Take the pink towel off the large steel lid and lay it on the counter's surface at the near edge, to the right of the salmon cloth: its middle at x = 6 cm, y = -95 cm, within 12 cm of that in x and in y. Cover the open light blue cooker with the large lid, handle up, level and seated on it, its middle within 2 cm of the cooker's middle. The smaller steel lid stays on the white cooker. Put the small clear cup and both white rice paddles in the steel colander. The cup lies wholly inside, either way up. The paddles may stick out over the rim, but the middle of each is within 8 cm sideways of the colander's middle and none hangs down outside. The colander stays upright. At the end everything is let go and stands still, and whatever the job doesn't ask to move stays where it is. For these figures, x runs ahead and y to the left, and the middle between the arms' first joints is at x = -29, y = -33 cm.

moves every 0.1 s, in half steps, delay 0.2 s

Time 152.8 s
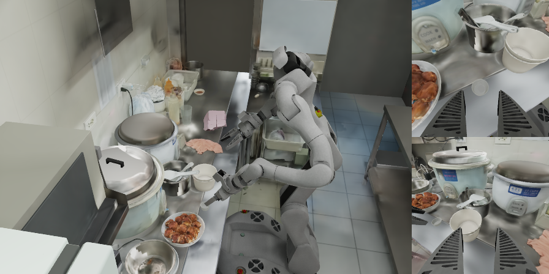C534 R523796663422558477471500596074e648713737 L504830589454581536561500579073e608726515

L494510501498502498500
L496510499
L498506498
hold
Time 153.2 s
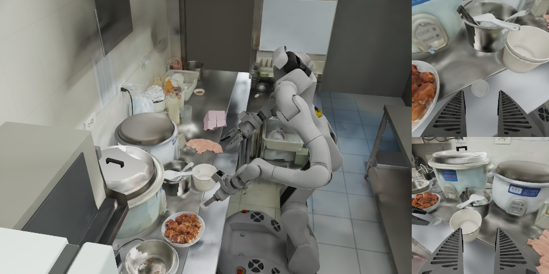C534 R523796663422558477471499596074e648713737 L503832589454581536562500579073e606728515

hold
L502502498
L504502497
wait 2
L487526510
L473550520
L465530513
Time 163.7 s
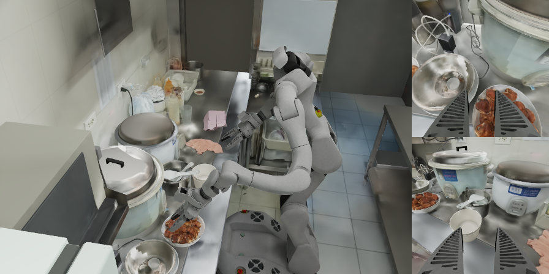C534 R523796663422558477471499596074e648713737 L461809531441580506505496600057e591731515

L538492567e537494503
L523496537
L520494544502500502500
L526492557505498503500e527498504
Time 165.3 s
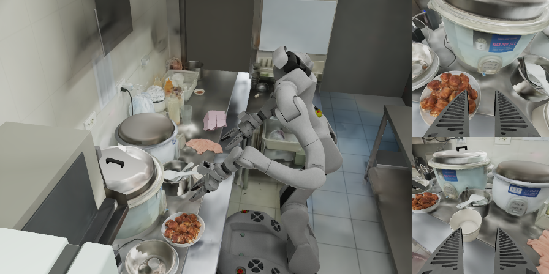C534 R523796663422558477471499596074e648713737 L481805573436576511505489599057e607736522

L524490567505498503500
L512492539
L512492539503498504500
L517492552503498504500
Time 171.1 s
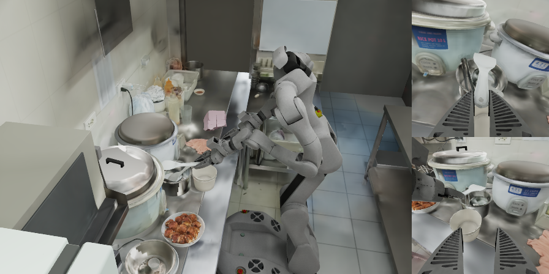C534 R523796663422558477471499596074e648713737 L486800629422560518507480598032e612755557

hold
hold
hold
hold
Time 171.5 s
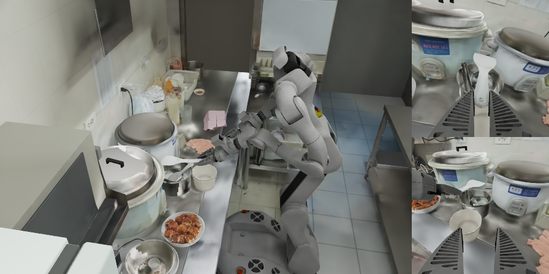C534 R523796663422558477471499596074e648713737 L487798629421559518507480598032e616752554

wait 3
L521500477501500496500
L542500454
L559506449499500492500
L544508470499500494500
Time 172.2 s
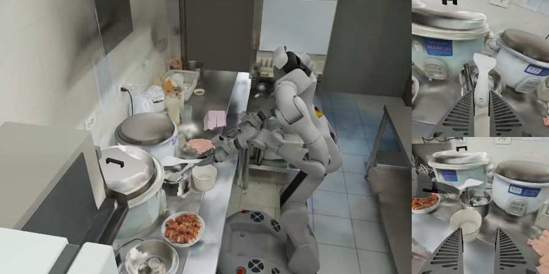C534 R523796663422558477471499596074e648713737 L490797624421559517506480598032e619750552

L542506470501500494500
L548504457501500494500
L557504449501500492500
L542506470501502494500
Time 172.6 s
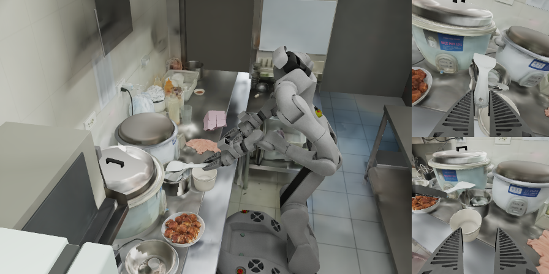C534 R523796663422558477471499596074e648713737 L498797615423562516505480598032e627741545

L535508465501502494500
L535506447
L540506438501500494500
L533508463501500494500e530452486
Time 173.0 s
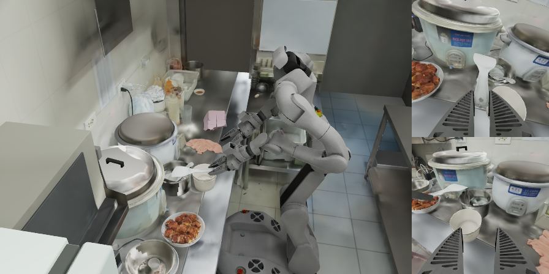C534 R523796663422558477471499596074e648713737 L504798605425564517505480598032e634731539

L521508461501500494500
L512506442
L515508431501500494500
L514508458
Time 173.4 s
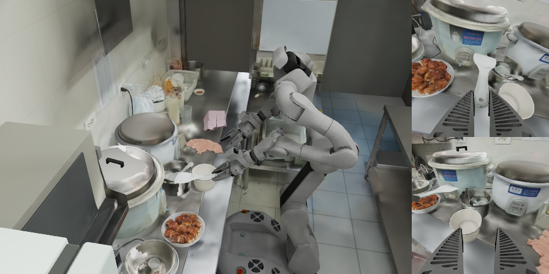C534 R523796663422558477471499596074e648713737 L508798594426566517504479598032e639721534

L506510459
L496510444501500496500
L494512430
L500512458
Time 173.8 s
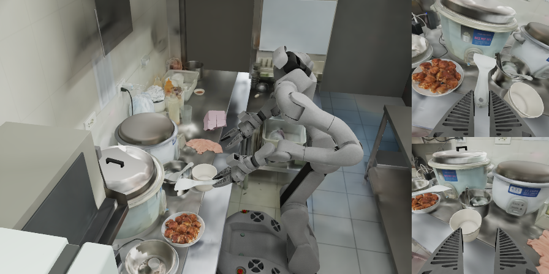C534 R523796663422558477471499596074e648713737 L507799582427567517503479598032e642714532

L498514458501498496500
L490512445
L485512434501500496500
L490510457
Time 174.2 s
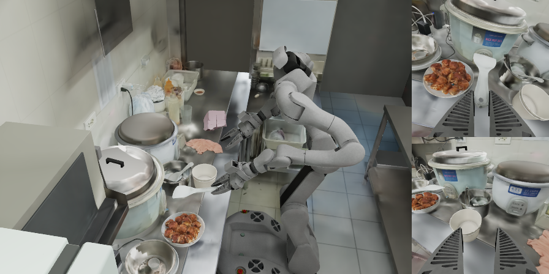C534 R523796663422558477471499596074e648713737 L506800573428568517502479598032e642712530

L488510459
L484510446501500496500
L482512432
L488508459
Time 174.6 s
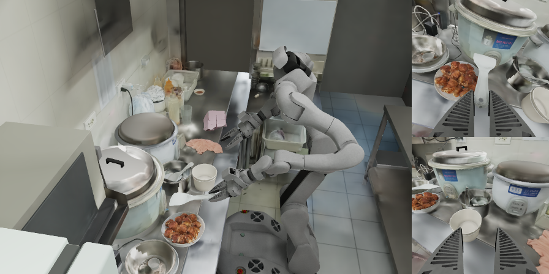C534 R523796663422558477471499596074e648713737 L502801559429569517502478598032e640711528

L488510459
L484510446
L482510432499500496500
L488508457
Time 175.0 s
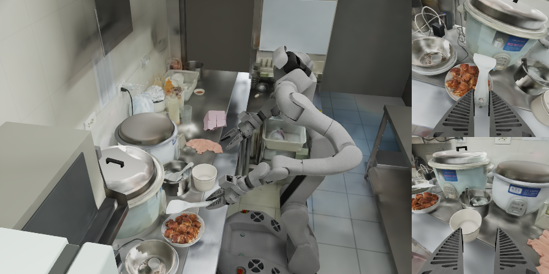C534 R523796663422558477471499596074e648713737 L499802550430569517502478598032e638711525

L488508457
L484508446502500498500
L480510432
L486508458
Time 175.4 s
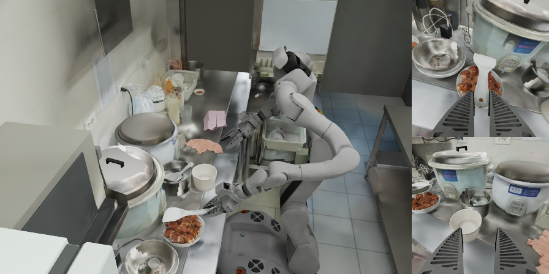C534 R523796663422558477471499596074e648713737 L496803539430570516501479598032e634711522

L486508456501500496500
L484508444
L480508430
L486506456
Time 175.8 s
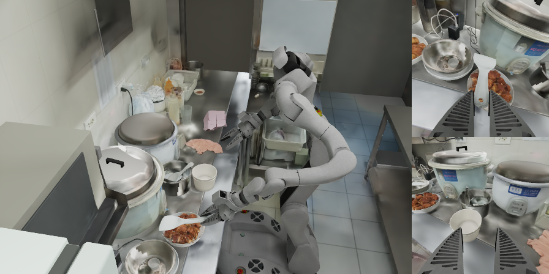C534 R523796663422558477471499596074e648713737 L493804528431571516501478598032e630711518

L483506452500500498500
L478508443
L473510427500498498500
L479506452
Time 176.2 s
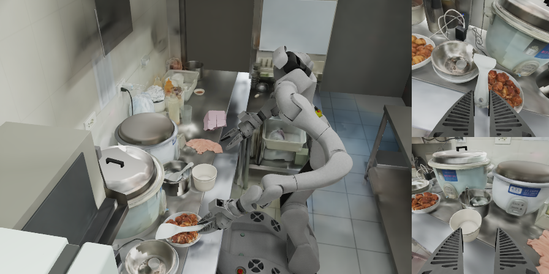C534 R523796663422558477471499596074e648713737 L489806515432572517500477597032e624710514

L473510455
L467520450
L459524439500500498500
L470514460
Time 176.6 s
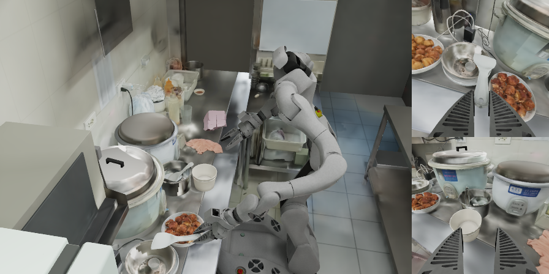C534 R523796663422558477471499596074e648713737 L486808506433572517500477597032e618710511

L465518467
L457536468
L445538457
L449536467
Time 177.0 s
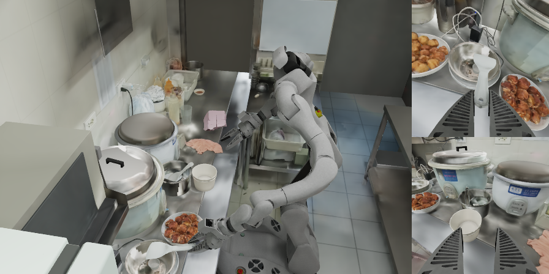C534 R523796663422558477471499596074e648713737 L479815498434573517499477597032e606712508

L454540476
L464538489
L471532494
L482516499500500502523
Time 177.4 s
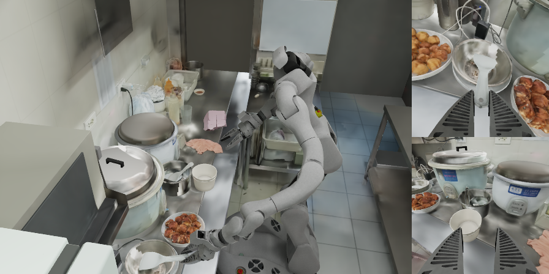C534 R523796663422558477471499596074e648713737 L472824493434573517499477597032e596716507

L490502497500500502523
L522470495500500500515
L553446492
L582442507
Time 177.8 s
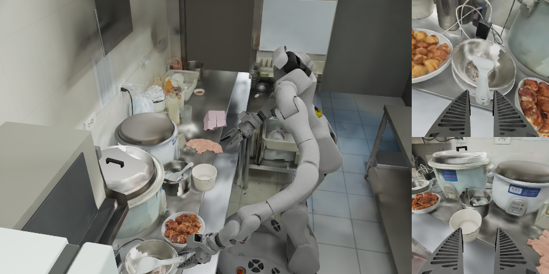C534 R523796663422558477471499596074e648713737 L469823492432572516500478597052e596716507

L595448517
L567476517
L536506509
L510510503
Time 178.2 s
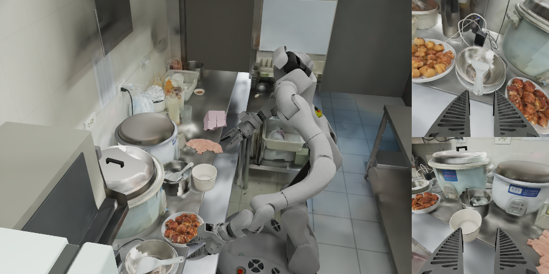C534 R523796663422558477471499596074e648713737 L482810493433572517500478598052e608710507

L504504501
L504504501
L505504503
L502504502
hold
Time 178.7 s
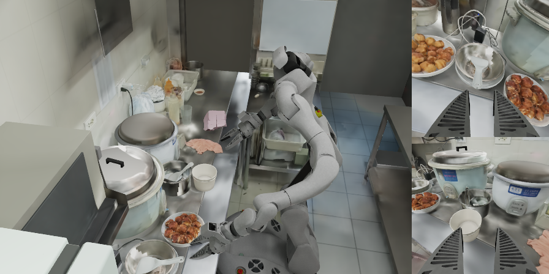C534 R523796663422558477471499596074e648713737 L483811493433572517500477597052e610709507

hold
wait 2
L492496527
L482494557498502500500
L478492576500504502500
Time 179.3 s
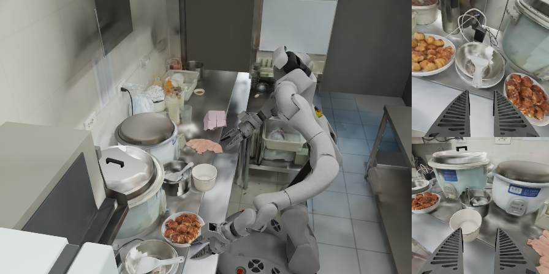C534 R523796663422558477471499596074e648713737 L483811495433573516499477597052e610709508

L485492551
L485492549500504502500
L480492561
L476490574
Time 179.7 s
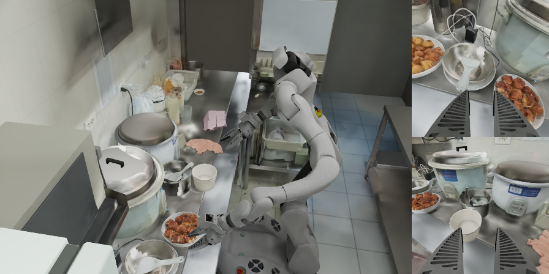C534 R523796663422558477471499596074e648713737 L480810506433572517501478597052e611712509

L483492549
L483492549500504502500
L480492561
L476488574498504502500
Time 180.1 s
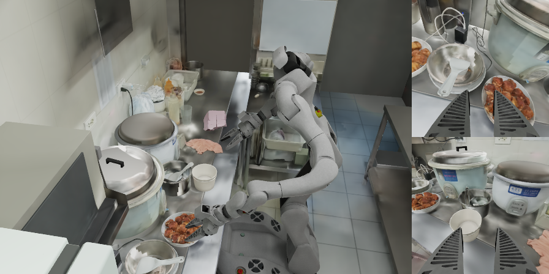C534 R523796663422558477471499596074e648713737 L476810517433572518503478597052e610714510

L483490549
L485490549
L484492561500502502500
L482488575500504502500
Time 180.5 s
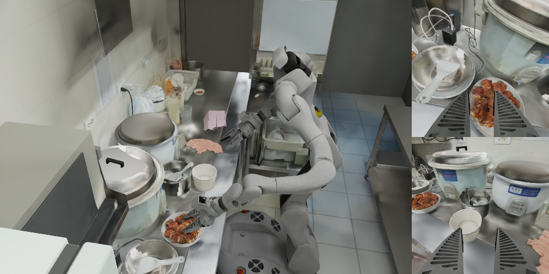C534 R523796663422558477471499596074e648713737 L473809528433572519504479598052e609717510

L487490548
L489488550500504502500
L493490564
L493490578
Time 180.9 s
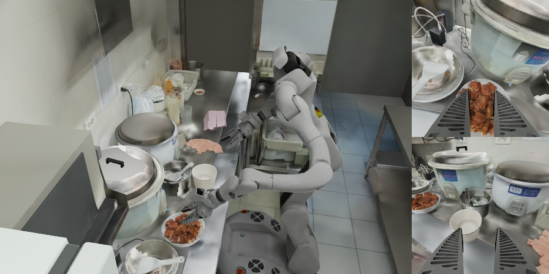C534 R523796663422558477471499596074e648713737 L471808539433572520506479598052e607721512

L493490549500502502500
L497488549
L503490562498504502500
L505490578
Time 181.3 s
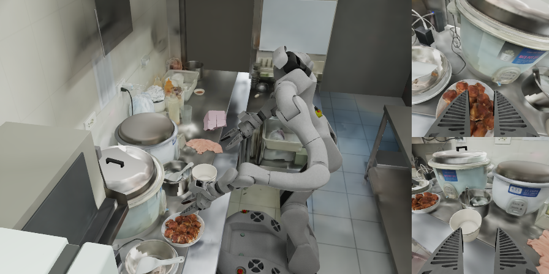C534 R523796663422558477471499596074e648713737 L471807551433572521507479597052e606725513

L501490548
L503490548500502502500
L511492561
L515490575500504502500e501530524
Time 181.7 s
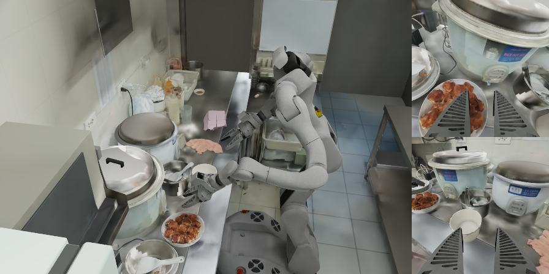C534 R523796663422558477471499596074e648713737 L472806564433572521510480597052e605729516

L507490550
L506490544
L512492557498502502500
L516490570
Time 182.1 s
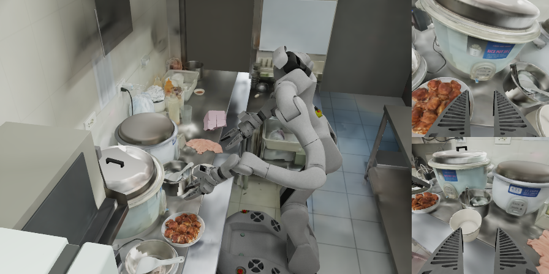C534 R523796663422558477471499596074e648713737 L475805576434571523511480597052e605733519

L508490543
L508490541500502502500
L512492555500504502500
L516490568
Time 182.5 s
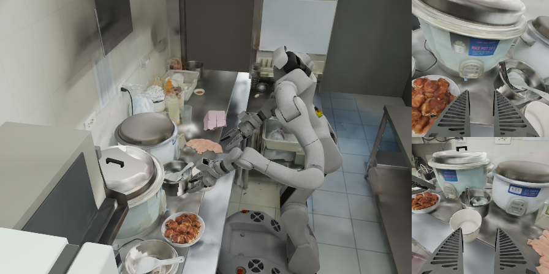C534 R523796663422558477471499596074e648713737 L478804587434571524513480597052e605737522

L508490543
L506488544499502504500
L512492555
L514488569
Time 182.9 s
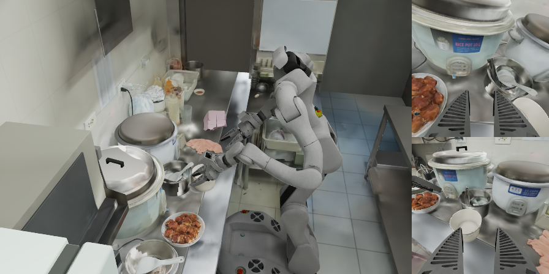C534 R523796663422558477471499596074e648713737 L481804598434571525515479597052e603740525

L502486542501500504500
L500488542
L506492556498502502500e494534545
L508490570e496540559
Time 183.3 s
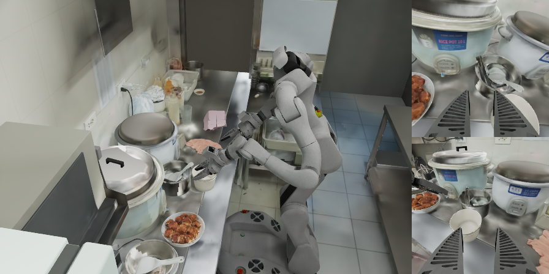C534 R523796663422558477471499596074e648713737 L485803609434571526517480597052e602745530

L502490544
L496496545500502502500
L496504557
L497508563e496530559
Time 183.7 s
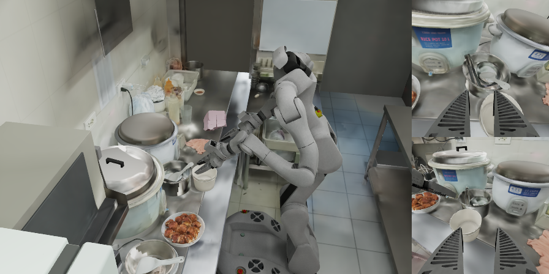C534 R523796663422558477471499596074e648713737 L487803622434571527519481596052e600752540

L492502542501500504500e510522553
L495504539
L495510535
L490508532
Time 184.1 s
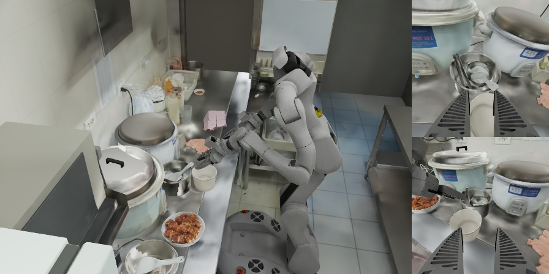C534 R523796663422558477471499596074e648713737 L487804631434570528520481596052e599756548

L487504522e501510532
L488502518500500502500e506508531
L497504519
L498504514
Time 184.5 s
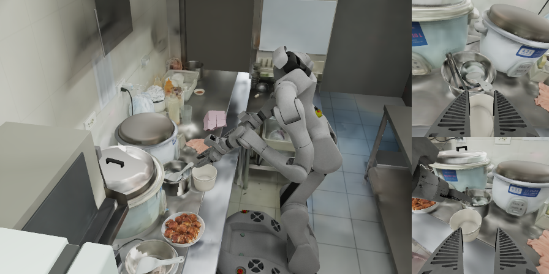C534 R523796663422558477471499596074e648713737 L486806637434570528520481596052e598758553

L495502509
L493502507
L493500507e507504519
L493500507e507504521
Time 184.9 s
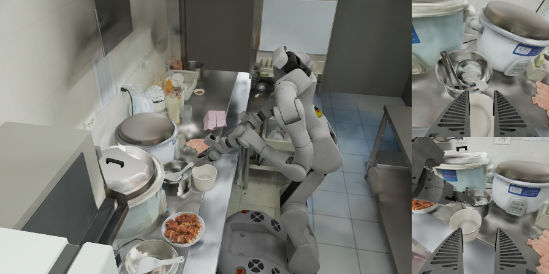C534 R523796663422558477471499596074e648713737 L487807641435570529522481596052e598759556

L499502508
hold
hold
hold
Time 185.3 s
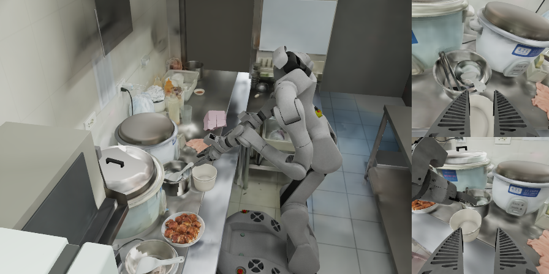C534 R523796663422558477471499596074e648713737 L486807642434570528521481596052e598759558

hold
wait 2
L479520509
L460540520500502500500
L464530515
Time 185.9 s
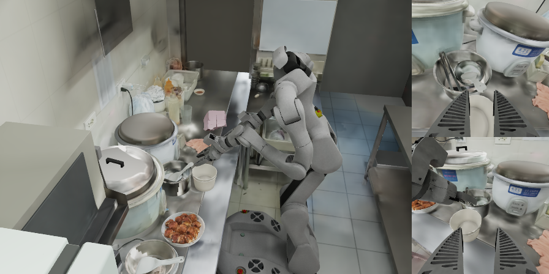C534 R523796663422558477471499596074e648713737 L485809642434570528521481596052e597760559

L469520510
L469522510
L473516508
L480508505
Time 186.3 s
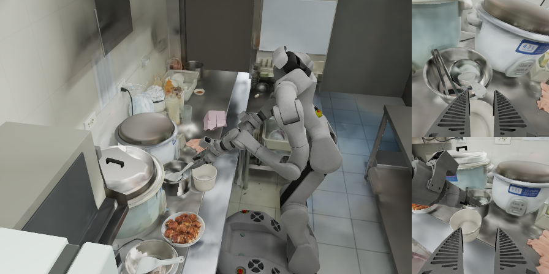C534 R523796663422558477471499596074e648713737 L480815645435570529522481596052e592761560

L488502504500500502495
L494498501500500502495
L496498499500500500490
L498498498500500500490
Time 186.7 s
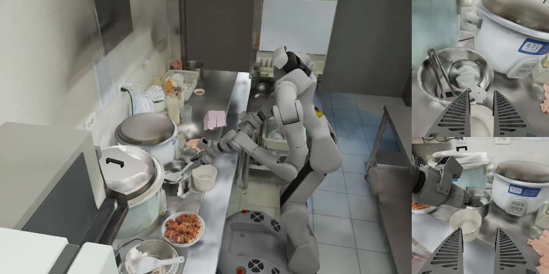C534 R523796663422558477471499596074e648713737 L477817646434570529522481596047e589761561

L498498498500498500490
L498498500500498500490
L500498500500500500490
L500500500500500500490
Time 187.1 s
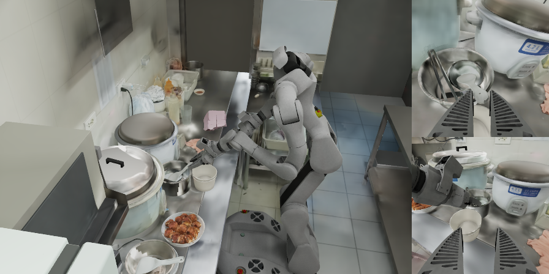C534 R523796663422558477471499596074e648713737 L476817646434570528522482596035e589761561

L500500500500500500495
L500500500500500500495
L506480501500500502495
L514462502501500504505
